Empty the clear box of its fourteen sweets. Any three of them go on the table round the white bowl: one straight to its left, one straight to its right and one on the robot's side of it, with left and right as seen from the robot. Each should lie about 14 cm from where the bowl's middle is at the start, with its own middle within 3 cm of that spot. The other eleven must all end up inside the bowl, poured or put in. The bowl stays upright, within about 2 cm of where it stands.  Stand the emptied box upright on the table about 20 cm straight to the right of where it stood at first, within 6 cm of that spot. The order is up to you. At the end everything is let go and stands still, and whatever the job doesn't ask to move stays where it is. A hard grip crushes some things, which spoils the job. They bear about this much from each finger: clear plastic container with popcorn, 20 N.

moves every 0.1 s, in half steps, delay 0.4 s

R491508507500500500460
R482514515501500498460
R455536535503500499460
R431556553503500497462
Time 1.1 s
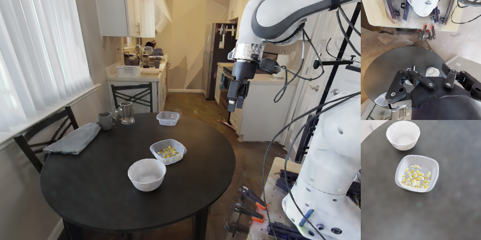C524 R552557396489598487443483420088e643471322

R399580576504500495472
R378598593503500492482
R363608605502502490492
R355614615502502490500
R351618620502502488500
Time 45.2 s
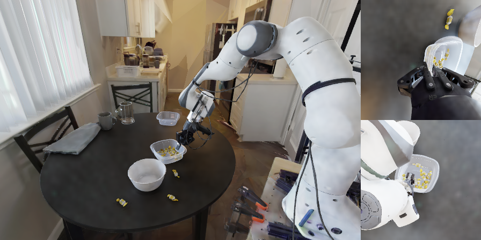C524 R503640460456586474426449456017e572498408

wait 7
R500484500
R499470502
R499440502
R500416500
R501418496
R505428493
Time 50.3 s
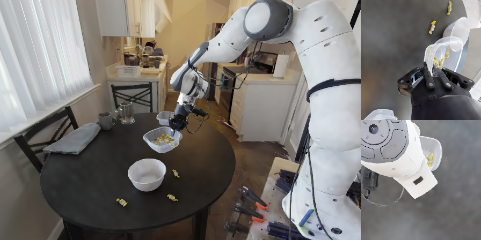C524 R494613455471592473432461438017e570484395

R458472474527442467500
R455480479527442467500
R450486479525442467500
R447492481525442467500
R446496480525440467500
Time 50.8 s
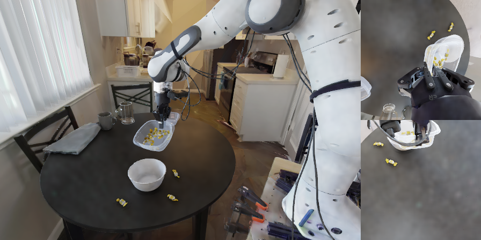C524 R481597445501599487457489410017e563480383

R446496480525438467500
R446496480524436469500
R446496480523436466500
R446494480523436466500
R444494477524436464500
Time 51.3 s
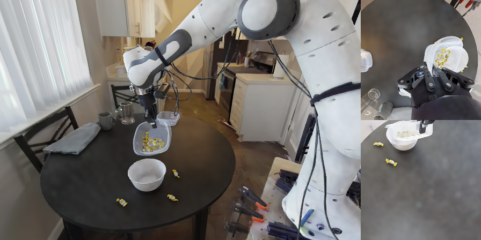C524 R473594439524597510491512401017e554484377

R443494477524436464500
R450492469530444466500
R458490463535452470500
R473488452541468477500
R484486445547482483500
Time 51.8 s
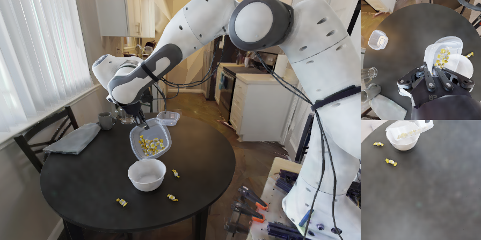C524 R464592434534586538531528409017e546489369

R496490437552490492500
R502496432553494494500
R507502430555496497500
R507506430555498497500
R507508430555498497500
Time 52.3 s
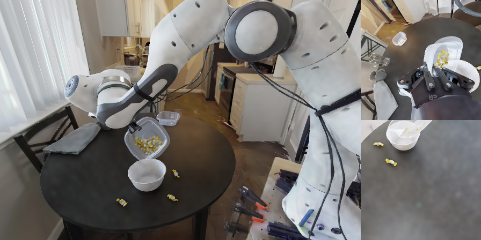C524 R457589427535566566555543428017e540493358

R505510429557498496500
R502512430557498496500
R498514431557498496500
R494520436553500496500
R493522440548500497500
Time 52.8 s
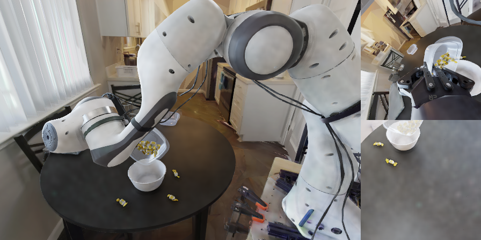C524 R458587413535537586556565449017e535499344

R493524457537500497500
R491522471527500497500
R494520487514502497500
R496514499504502495500
R499512504
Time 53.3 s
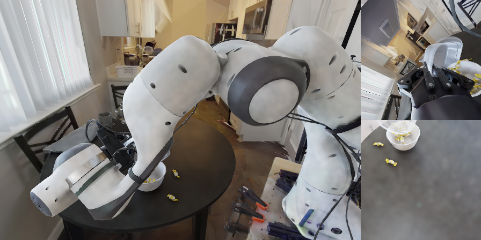C524 R458587400535504594557579475017e530513331

R500512504498502495500
R503514503496502494500
R503516503496502494500
R503516503496502494500
R503514503496502494500
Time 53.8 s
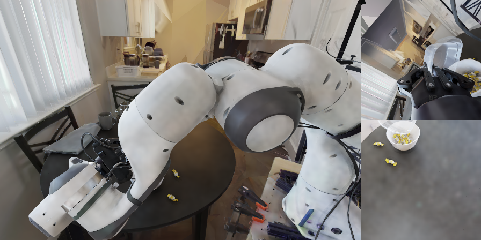C524 R457588397534494594556581484017e529521328

R502510501495502496500
R500506500
hold
hold
hold
